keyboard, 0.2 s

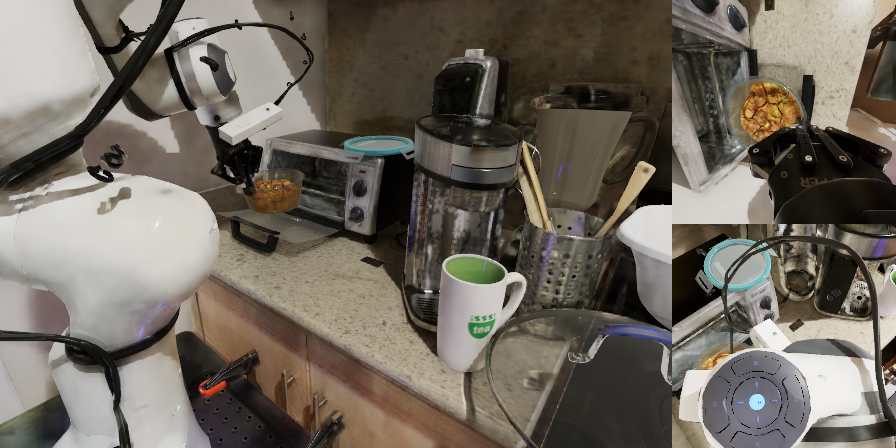R -201 265 824, 18 96 20, -61 27 -74, 6. Camera 410, -1 39 92, 100 1 0

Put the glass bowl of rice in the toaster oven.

> r1 w1 x6
